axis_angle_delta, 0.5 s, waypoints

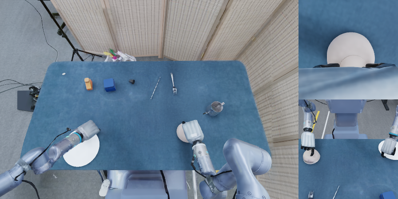R 362 -236 63, 2 0 -100, 93 38 2, 47, tips -14 99 108, -31 142 133, -29 79 78, -42 81 65, -57 77 56. L 331 323 24, -27 27 -92, 66 -65 -38, 68, tips 14 79 128, 30 136 145, 31 72 91, 42 74 73, 59 72 65. Camera 226 -25 849, 38 2 -93, 3 -100 -1

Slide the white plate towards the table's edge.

right position: -0.3 0.0 -0.4; rotation: -0.06 0.99 0.16 1.1; gripper: 0.0; thumb: 0.0 -0.1 0.1; index: 0.0 0.0 0.0
left position: -3.7 3.0 -0.1; rotation: -0.14 0.93 -0.34 0.4; gripper: 6.9; thumb: 0.0 0.0 0.0; index: 0.0 0.0 0.0
